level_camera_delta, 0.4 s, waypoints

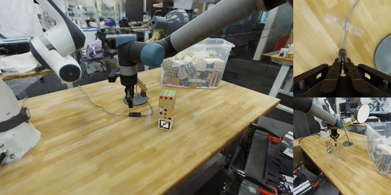R -81 358 576, -1 100 0, 0 0 100, 5. Camera 431, -1 49 87, 100 2 0

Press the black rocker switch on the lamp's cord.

R501513499500500499495
